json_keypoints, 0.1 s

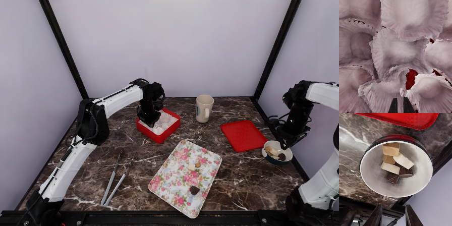R 245 -471 115, -17 -5 -98, 43 -90 -3, 32. L 430 101 52, 10 -5 -99, -49 -87 0, 9. Camera -171 -3 652, 76 1 -65, 0 -100 -1
{"right": {"points": [266.3, -465.1, 233.1, 234.2, -448.2, 115.8, 256.7, -494.8, 114.3]}, "left": {"points": [417.6, 107.0, 170.9, 422.7, 88.1, 51.7, 437.0, 113.5, 51.8]}}

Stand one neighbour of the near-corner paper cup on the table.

{"right": {"points": [266.1, -465.1, 233.0, 234.2, -448.7, 115.7, 256.2, -494.3, 114.3]}, "left": {"points": [407.5, 96.3, 182.8, 412.3, 73.2, 63.6, 430.2, 105.9, 63.8]}}
